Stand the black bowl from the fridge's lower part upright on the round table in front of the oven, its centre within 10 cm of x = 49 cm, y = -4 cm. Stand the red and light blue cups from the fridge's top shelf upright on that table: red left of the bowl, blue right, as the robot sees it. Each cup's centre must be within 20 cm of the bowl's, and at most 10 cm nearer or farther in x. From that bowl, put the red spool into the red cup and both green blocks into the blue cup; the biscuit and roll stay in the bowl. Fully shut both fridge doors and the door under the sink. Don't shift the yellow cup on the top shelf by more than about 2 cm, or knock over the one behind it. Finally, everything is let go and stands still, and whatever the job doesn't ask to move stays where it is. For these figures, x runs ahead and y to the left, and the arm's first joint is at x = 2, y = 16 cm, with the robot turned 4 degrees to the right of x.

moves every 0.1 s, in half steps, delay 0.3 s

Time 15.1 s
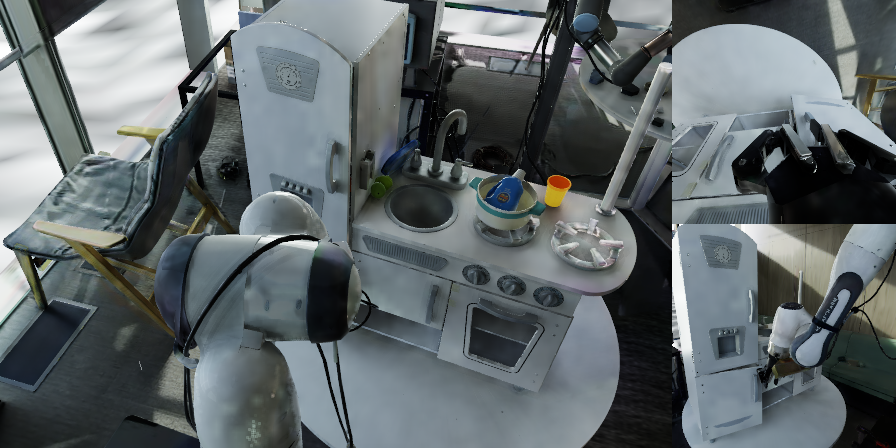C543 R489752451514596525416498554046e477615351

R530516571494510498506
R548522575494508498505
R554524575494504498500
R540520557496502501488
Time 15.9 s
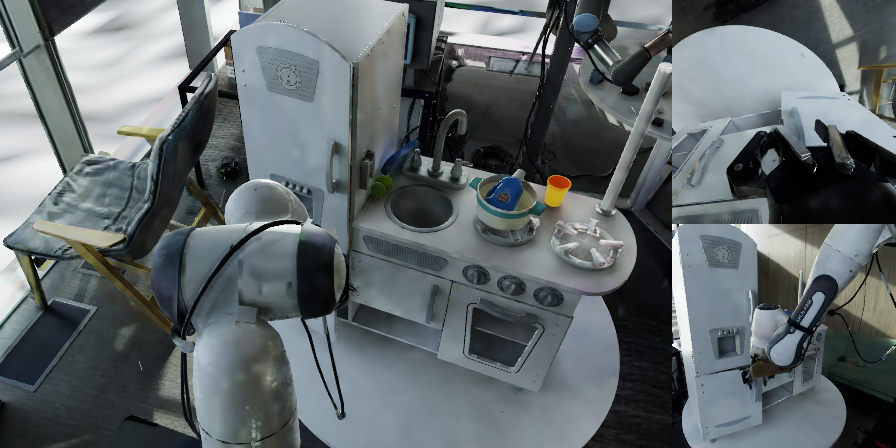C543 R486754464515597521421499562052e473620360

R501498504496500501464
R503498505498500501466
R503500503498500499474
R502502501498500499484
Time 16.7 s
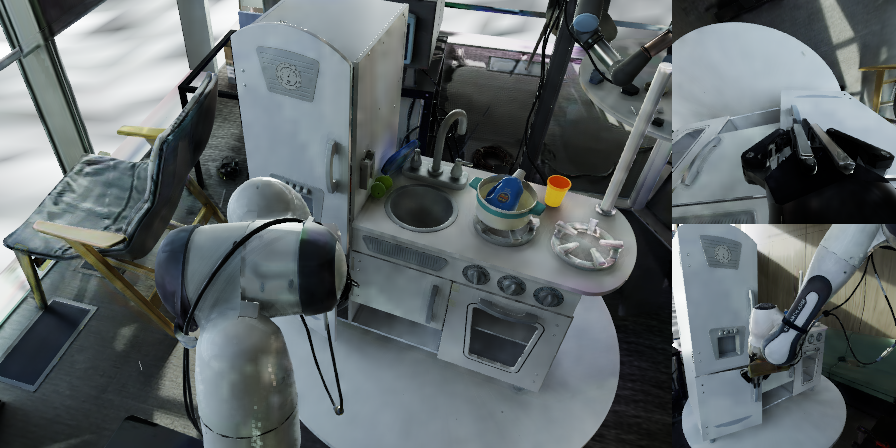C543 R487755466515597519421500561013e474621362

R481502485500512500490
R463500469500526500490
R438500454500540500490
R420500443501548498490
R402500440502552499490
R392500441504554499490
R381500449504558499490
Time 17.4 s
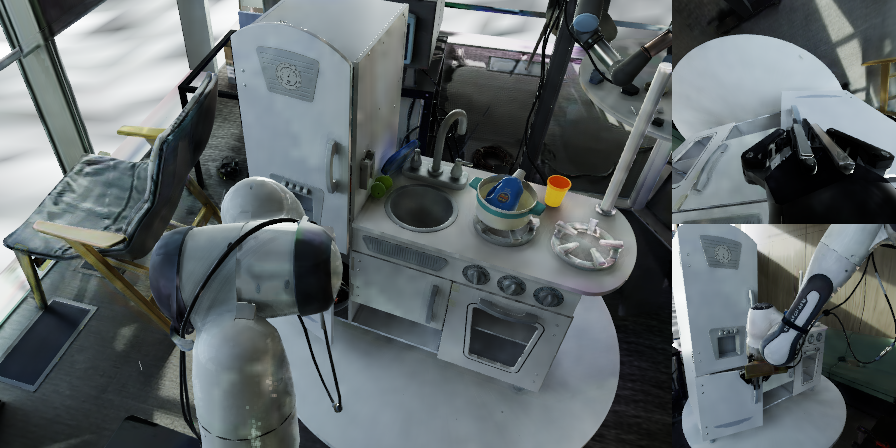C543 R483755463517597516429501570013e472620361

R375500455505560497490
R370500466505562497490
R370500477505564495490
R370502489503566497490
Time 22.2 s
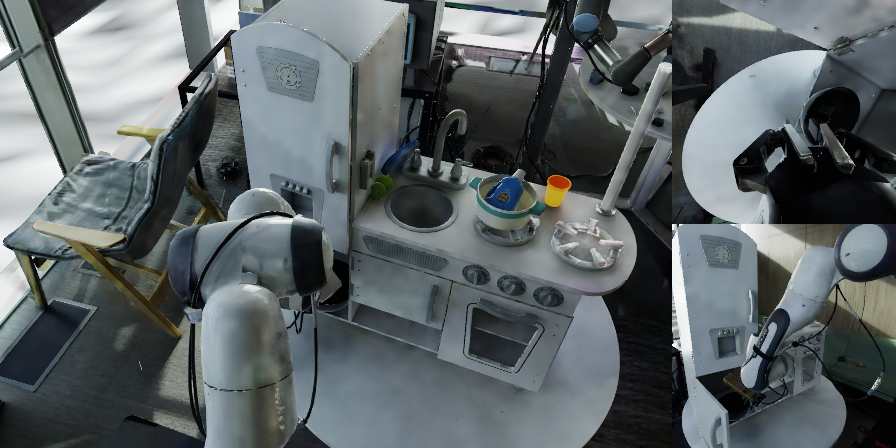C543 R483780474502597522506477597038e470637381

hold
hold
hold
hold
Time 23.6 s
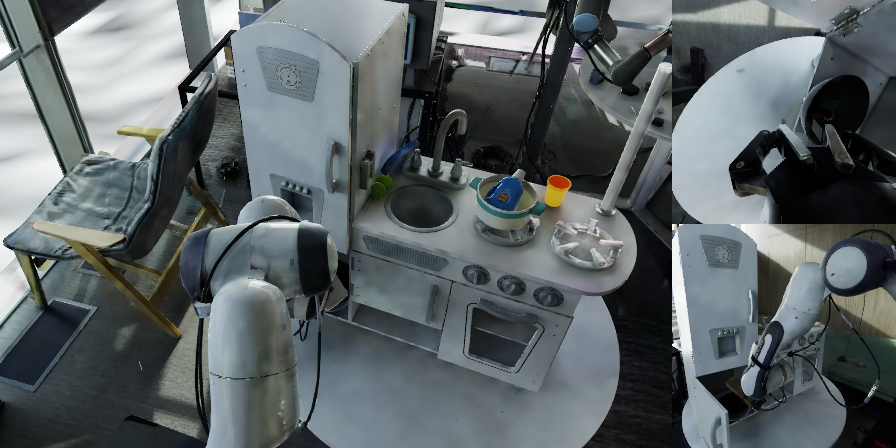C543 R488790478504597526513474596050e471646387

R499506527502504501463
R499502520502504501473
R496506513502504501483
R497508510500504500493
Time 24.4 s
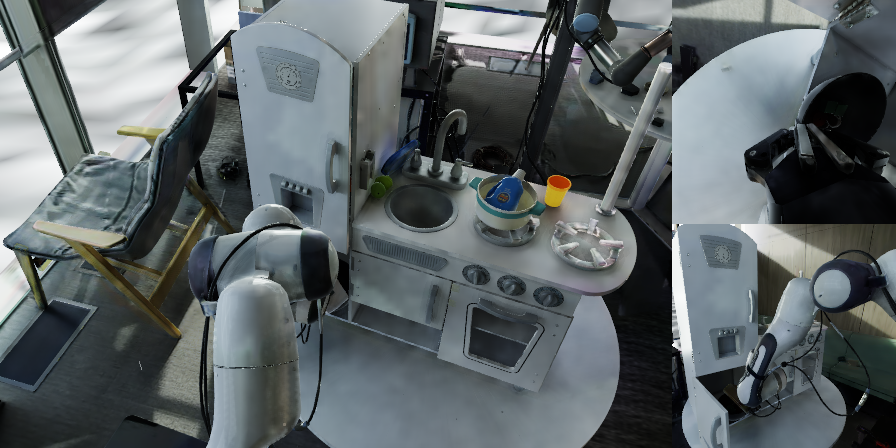C543 R489797483504596527513473595004e472653392

R500508508
R500508506
R500506506
R501502504
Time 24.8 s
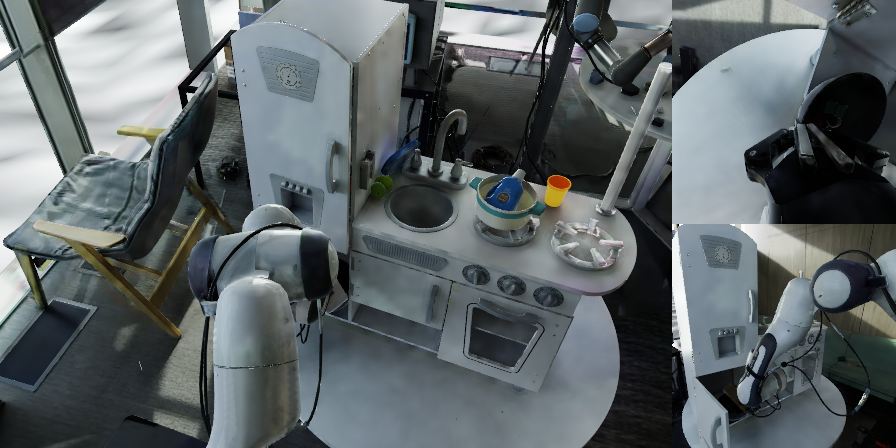C543 R489797483504596527514472595004e471653392

hold
hold
hold
hold
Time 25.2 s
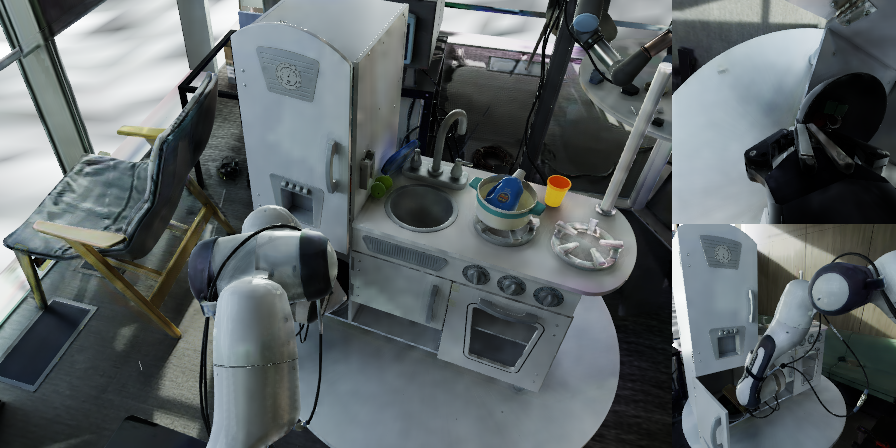C543 R489798484504596528515472595003e471655392

hold
hold
hold
hold
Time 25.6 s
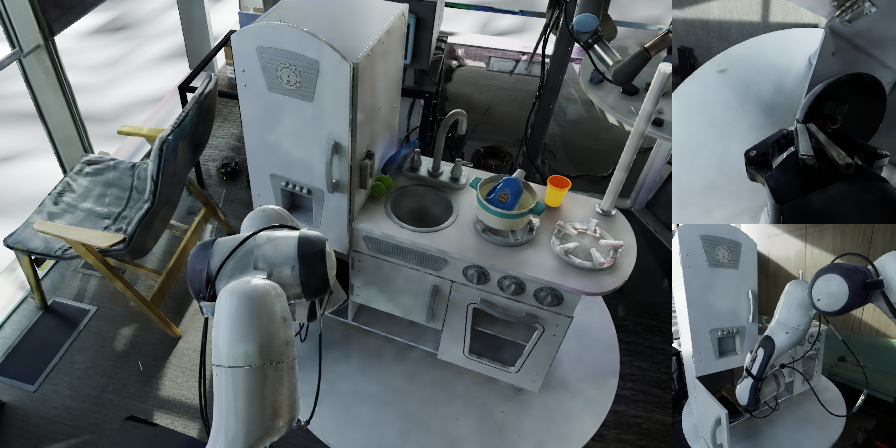C543 R489798484505596527515472595003e470655392

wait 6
R486492490
R473482484
R456476463496500501497
R444472441493500502497
R437468418489500503497
R440466402489500503497
R453466383489500503497
R463466372491502504497
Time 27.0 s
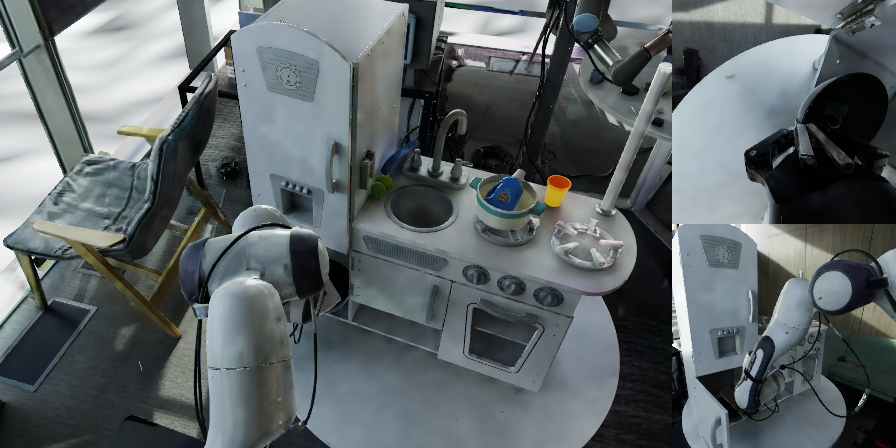C543 R484798481505597525514475596003e468653391

R488466356493502502497
R509466347
R530470340
R540472341505502504497
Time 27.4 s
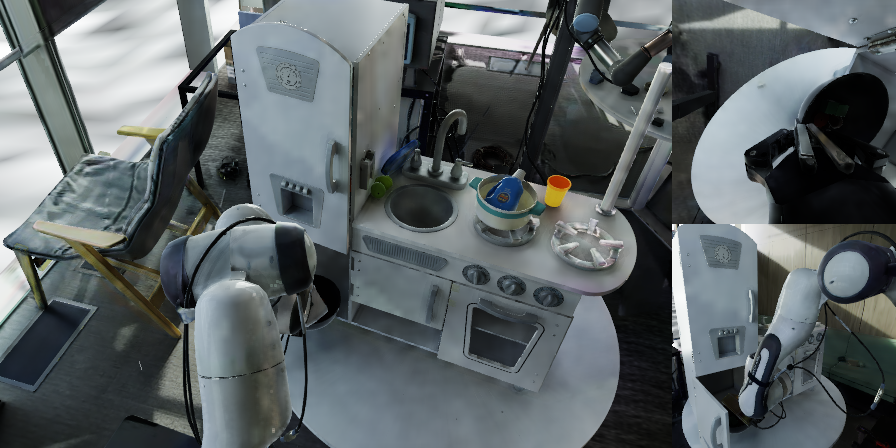C543 R477797466504598518514482597003e464646387

R558474350507500504497
R576474359507500504497
R600476376508500502497
R613478392508498500497
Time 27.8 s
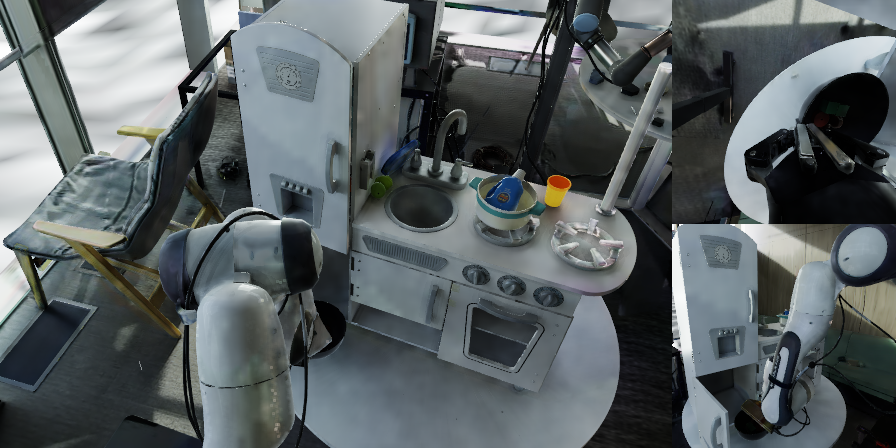C543 R481798444504599515516485598003e468639382

R624482410508498500497
R631488422509498498497
R635492431511498499497
R637496438511498499497
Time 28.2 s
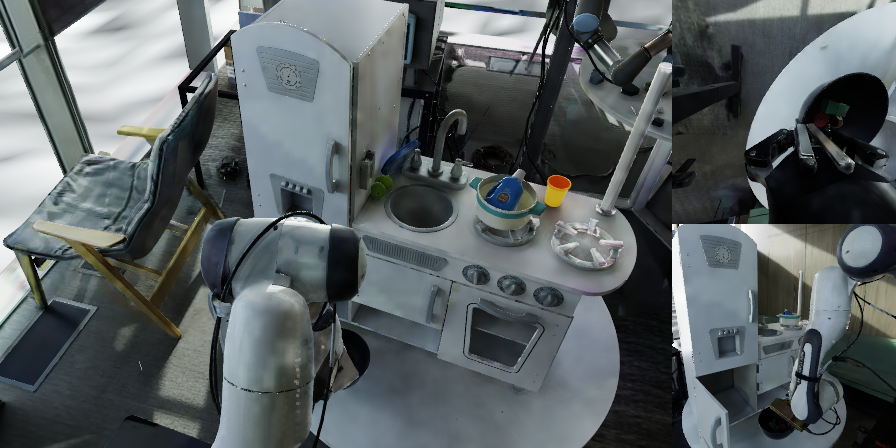C543 R496799425504599514519486597003e483636379

R636502442511498499497
R636508442509498498497
R635514446509498498497
R637516453509498496497
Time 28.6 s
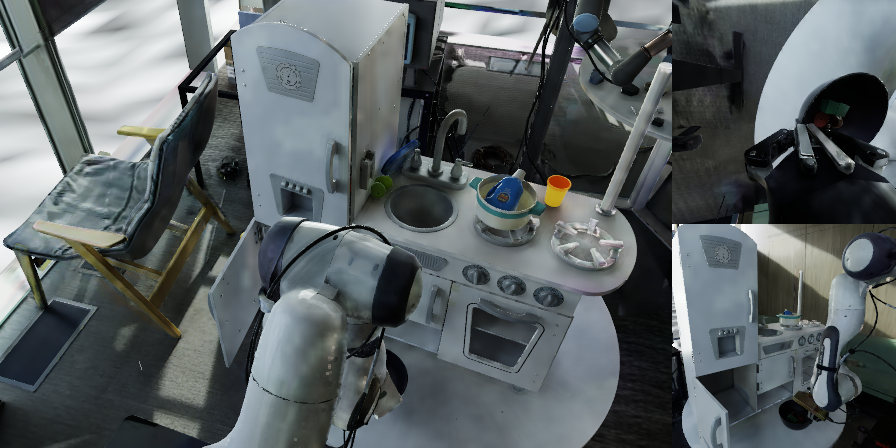C543 R518800412504599514521485597003e501637374

R631524461509498496497
R623532468509498496497
R590548481509496498497
R564560495509496498497
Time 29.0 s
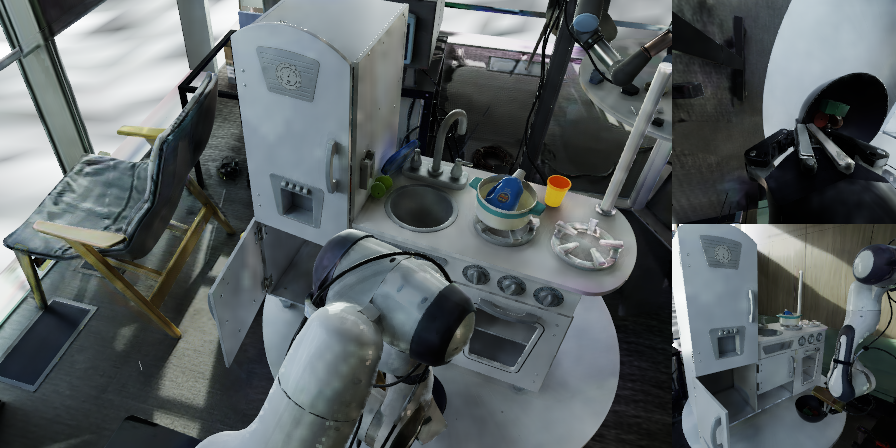C543 R539802400504599515523485596003e517639366

R532566511508494500497
R512568524509494498497
R504548530509494498497
R504528532509496496497
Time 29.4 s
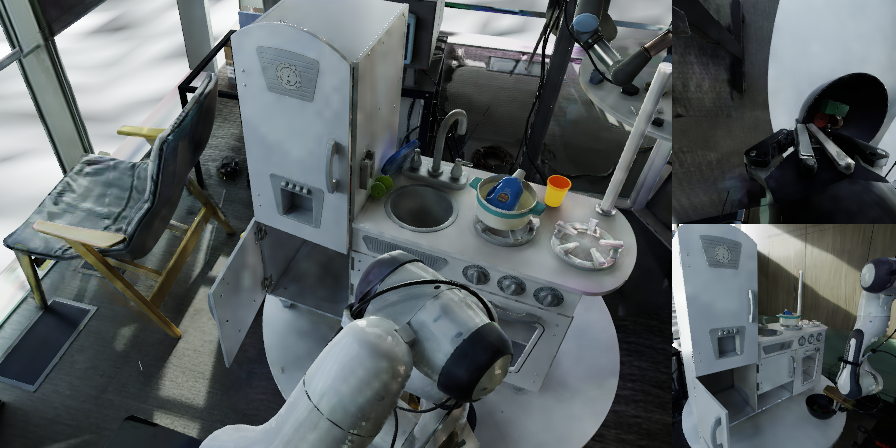C543 R553808393505599515524485596003e529645360

R505510528509496496497
R502504523507496496497
R500504521507496498497
R500504521507496498497
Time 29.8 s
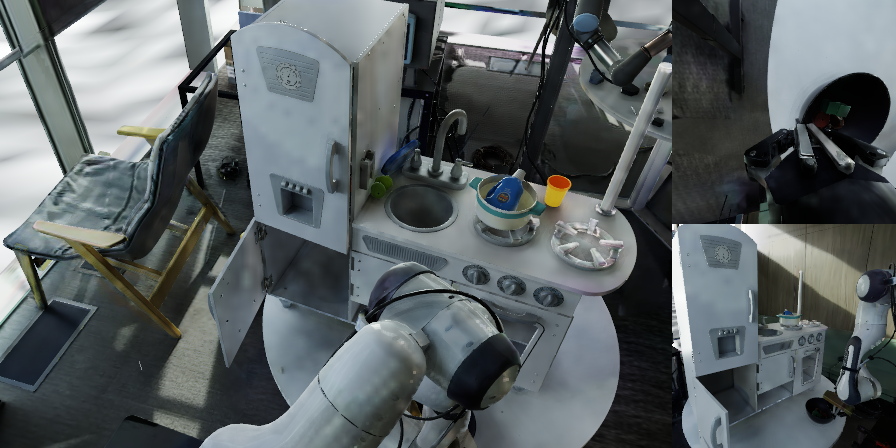C543 R554815393504599515524484596004e533652362

R502504517505496497497
R501504511
R501504504
hold
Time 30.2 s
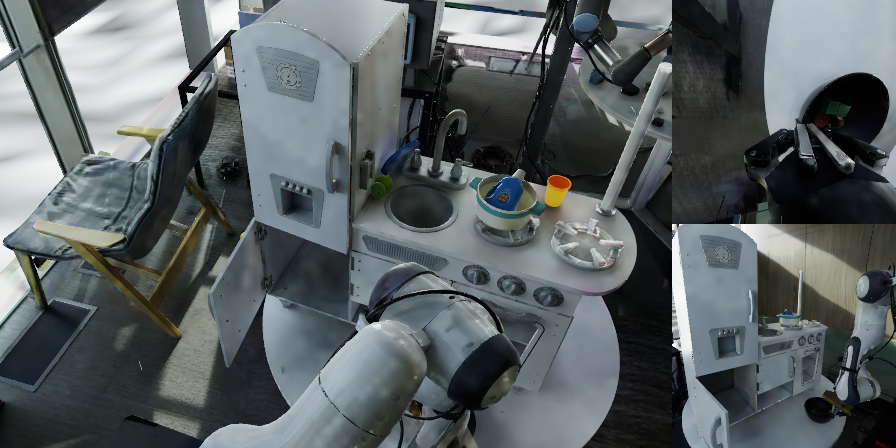C543 R554815395504598517522483596003e533652362

hold
hold
hold
R501502498500502500537
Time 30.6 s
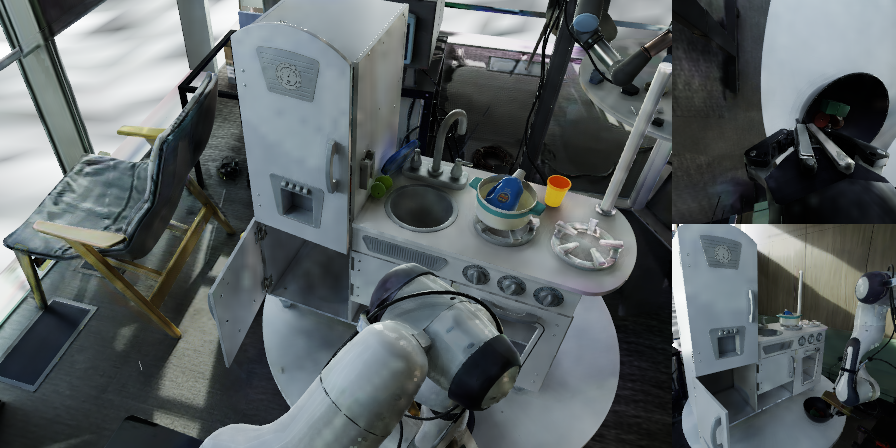C543 R554815396505598518521481596003e533653363

R501502498500502500537
R498476491500502500534
R498446485500502500525
R494410484500500500515
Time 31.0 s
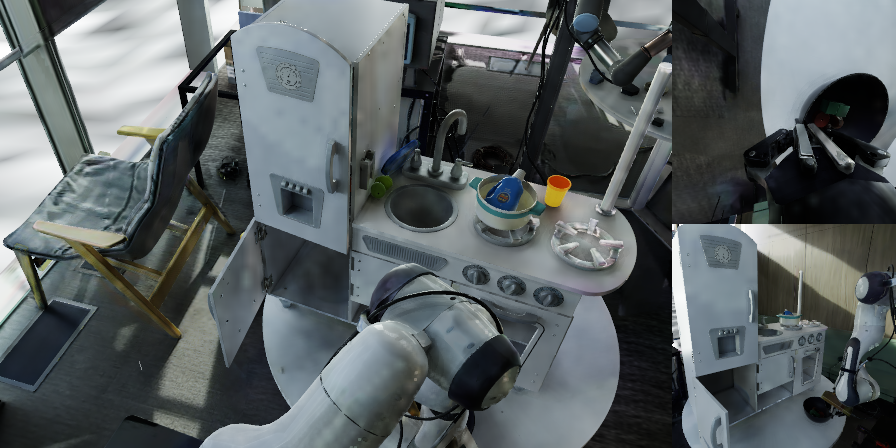C543 R554815396505598518521481596010e533653363

R487382480498500499506
R468370504496494499500
R449368527494488498500
R429368563490482497500
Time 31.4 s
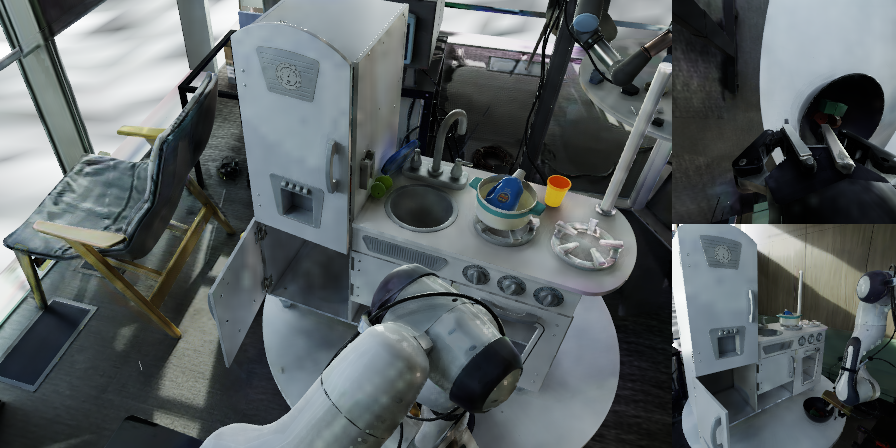C543 R554813397505598520521479596040e533651361

R413368588488478497500
R404368606488478497500
R402366614488478497500
R408366609489478495500
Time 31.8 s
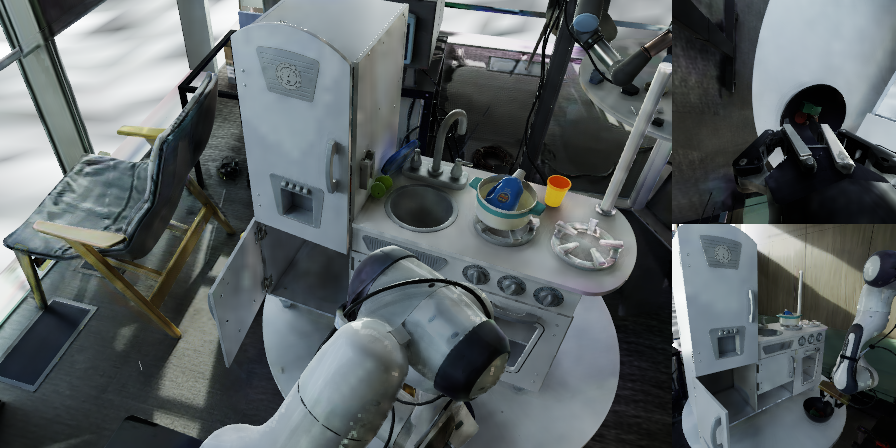C543 R550799404505598521514479597040e524639359

R414366607489478495500
R423360599492476492500
R427356592492474490500
R430346580495468488500
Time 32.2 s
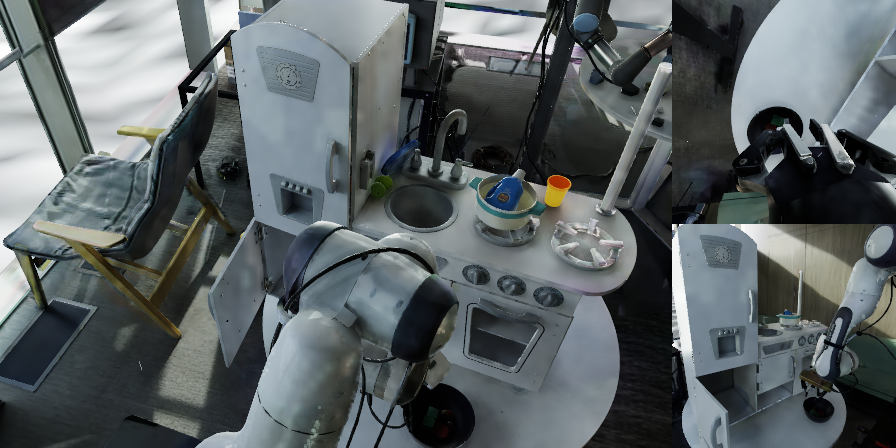C543 R535783425504598518498482598040e506628361

R431340570496464484500
R433330556498456483507
R434322544500450479507
R436316528502446478505
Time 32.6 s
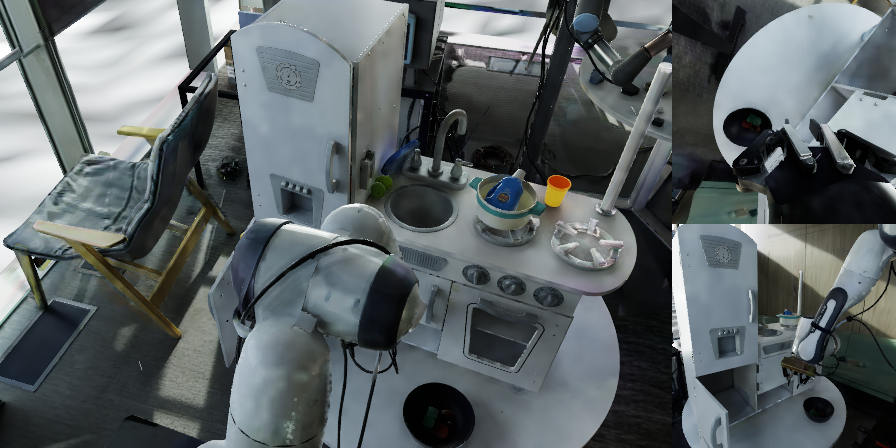C543 R523765442505598518481483597040e494620356

R438312516503444476500
R439308502505440474508
R440306492507438473508
R439304481509438474506
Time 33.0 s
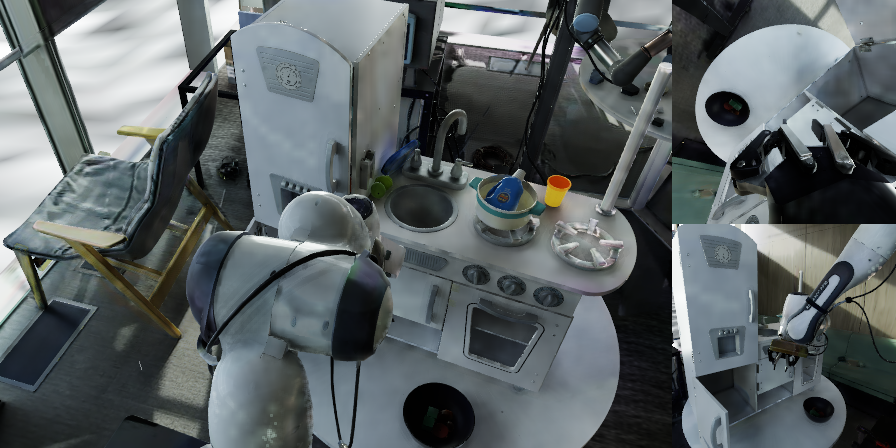C543 R513742454509597523455483588047e485614346

R439306473509436475500
R438306468509436475500
R438308468509436475500
R445318474510438478500
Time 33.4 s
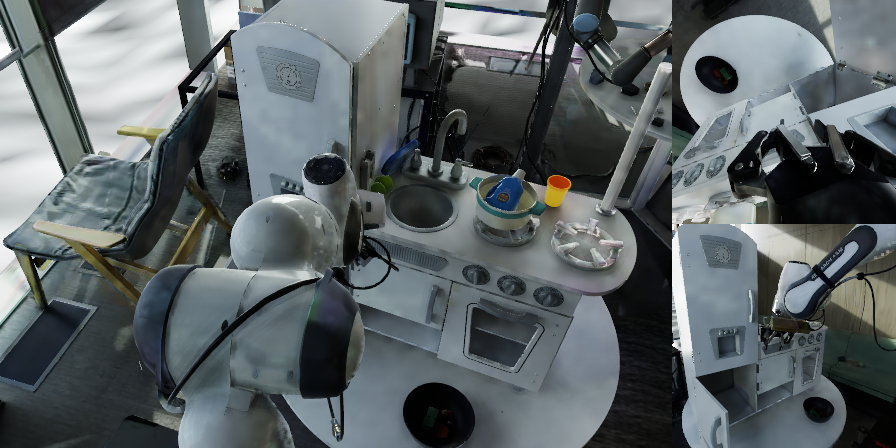C543 R504715459513594532427487567055e477610331

R450330480510440480500
R465368501506452485500
R479402523503462490500
R494450546499478496515
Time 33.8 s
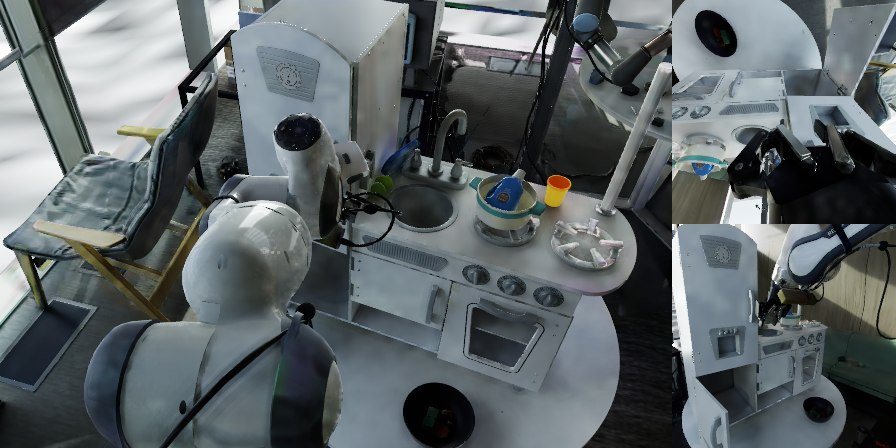C543 R495688459513589543408495539055e472609316

R506482562496488499515
R511504572495494503512
R514512578495498503500
R513506559
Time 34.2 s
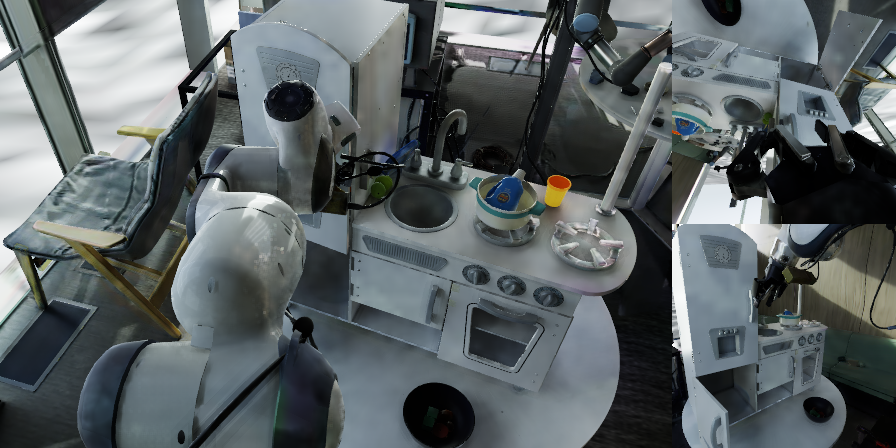C543 R492673463511586549402501521062e473609313

R508498538
R506490516499500502488
R504484501499500502488
R504482493499500502477
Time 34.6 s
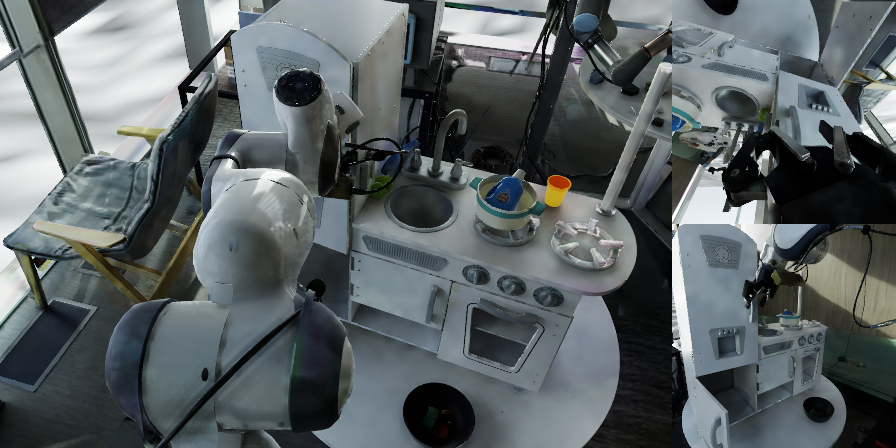C543 R493676473510587548402501519070e475609323

R501486490499500502486
R499492487498500501460
R495496486498500501460
R495498488498500501460
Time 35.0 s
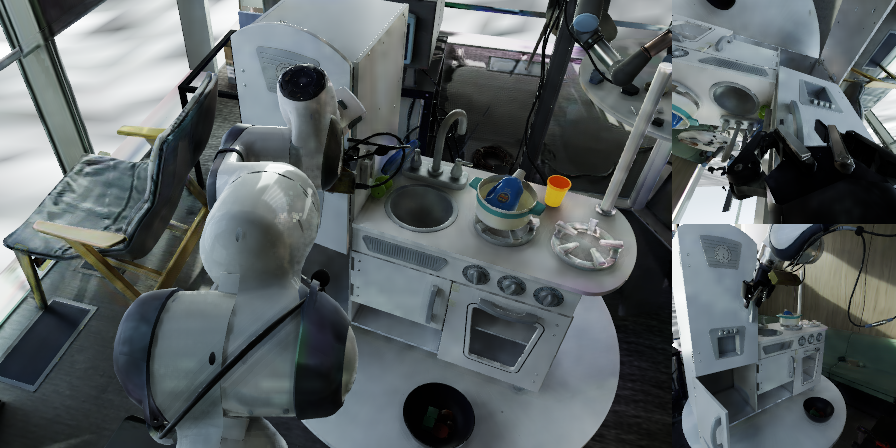C543 R494675476510587548402500519052e476609326

R496498491499500502464
R500500494500500500474
R496502499502500501483
R496502499502500501485
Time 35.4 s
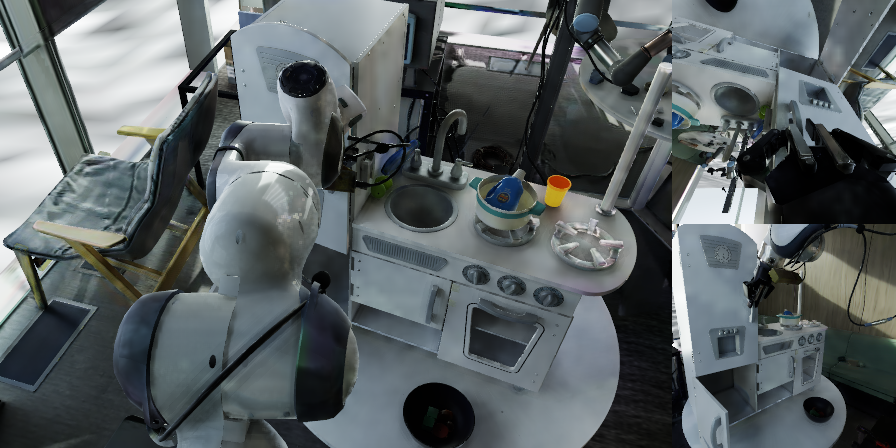C543 R494674475509588547402500519022e476609325

R496502499502500501485
R496502499502500501485
R496502499
R496502499
R496502499
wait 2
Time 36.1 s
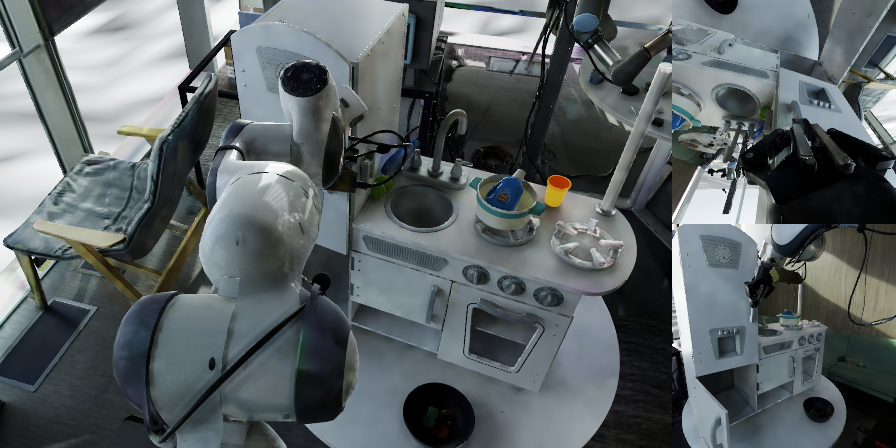C543 R494674474509588547402500519015e476609325

hold
hold
hold
hold
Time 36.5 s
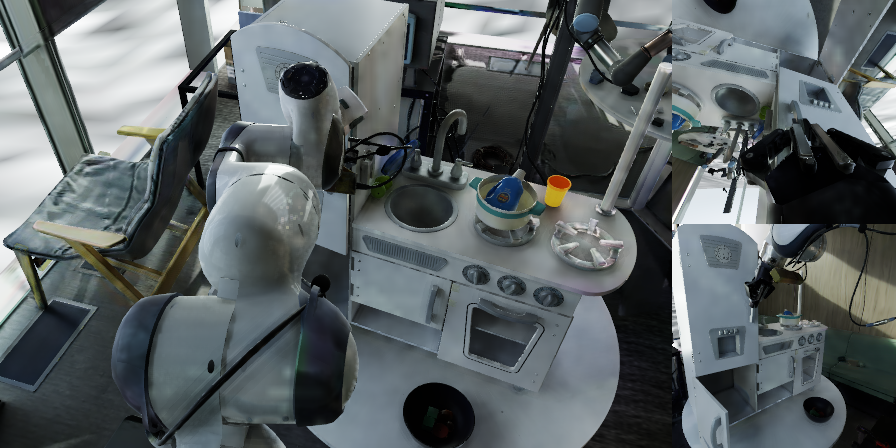C543 R494674474509587548402499519015e476609324

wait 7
R485502486498512499490
R472502467498524499490
R454502450498538499490
R440502438498546499490
R429500435500550500490
R424500436500552500490
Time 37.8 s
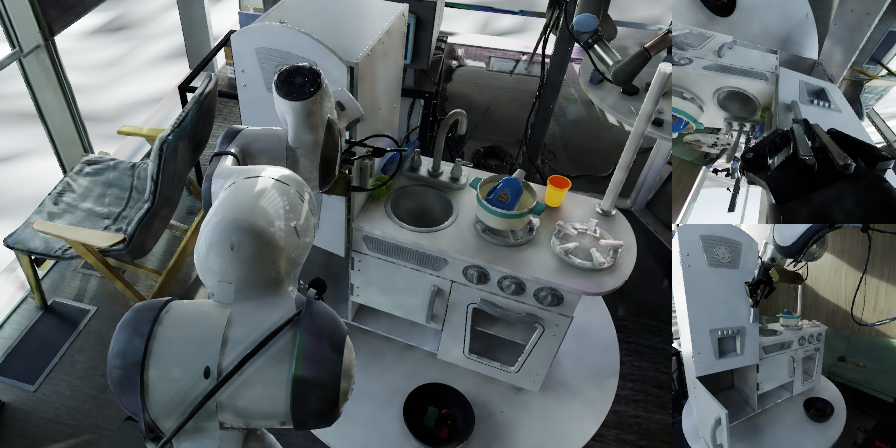C543 R493674472511587547403499524015e474609322

R419500440500552500490
R415500446501554498490
R413500453501556498490
R414500460501558498490
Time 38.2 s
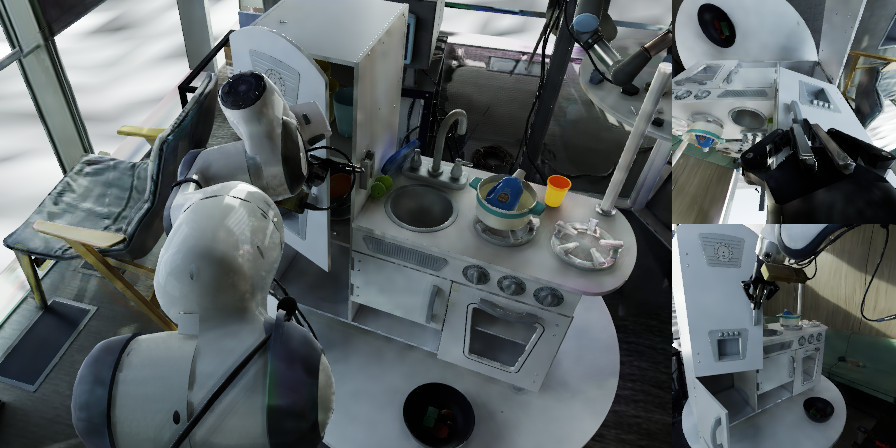C543 R482674462522588543411499546015e470609315

R415500468499560498490
R420500476497562497490
R424500483495564496490
R427500488492566498490
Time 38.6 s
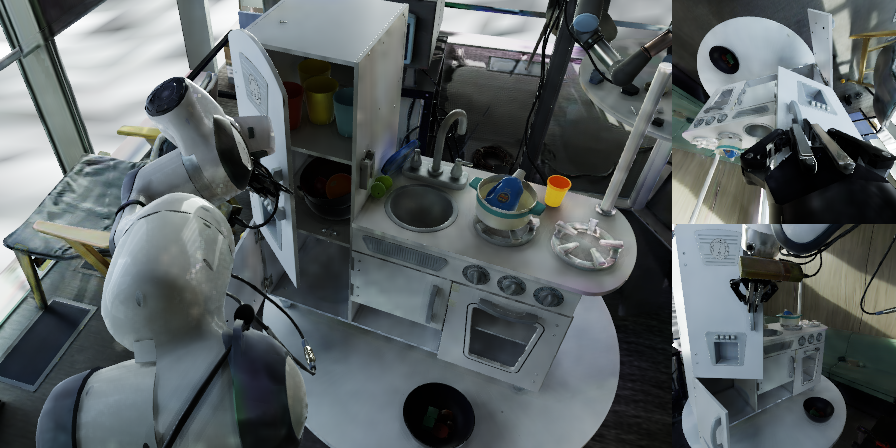C543 R466674454531587537426498567016e464610311

R427500492492568500490
R426500496492568500490
R429500501492566500490
R431500502491566502490
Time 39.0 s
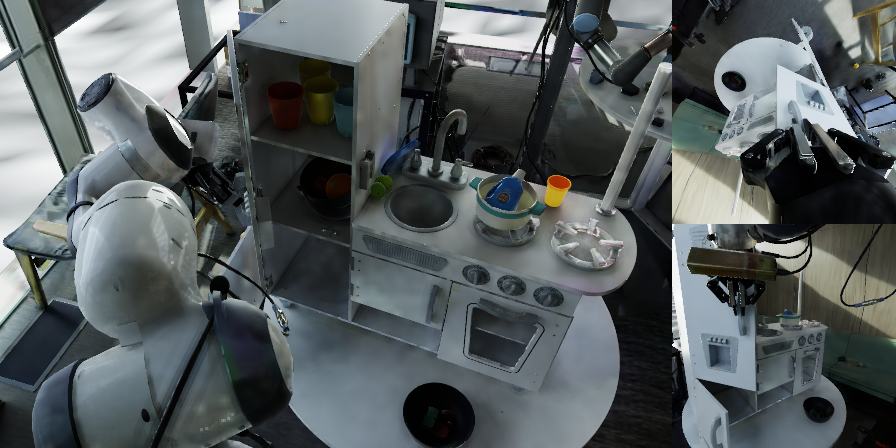C543 R450674452540587530445497584016e462610318

R436500507491562502490
R435500509491560502490
R435500511491558502490
R436500514491556504490
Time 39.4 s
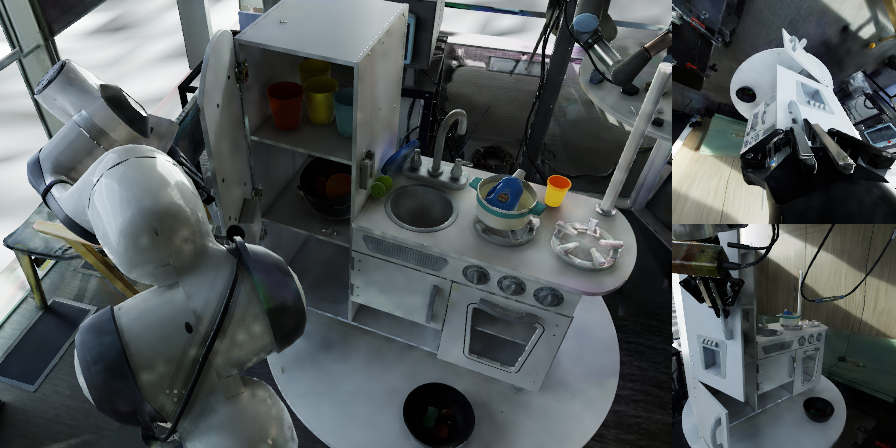C543 R437674454546586519468496595016e465612336

R439500517491552504490
R442500515491550504490
R446502516491546502490
R450502515493544502490
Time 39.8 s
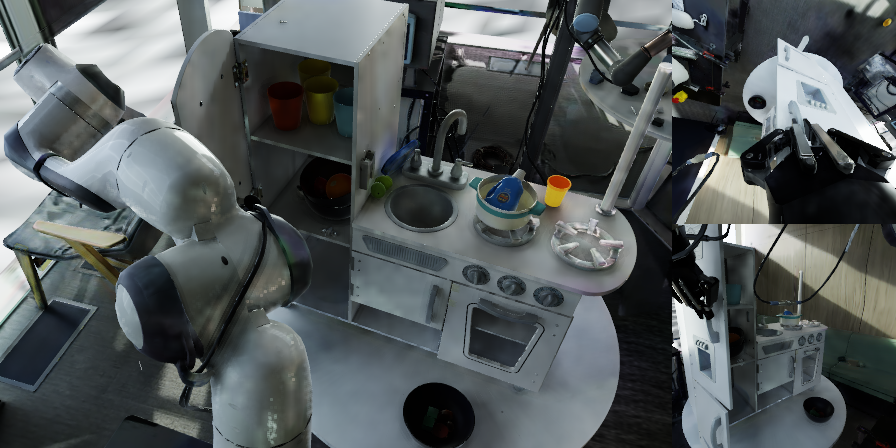C543 R428674457549587509488496599016e466618355

R464502509493534502523
R477502500493526502523
R463502498493520502523
R450502507498516501514
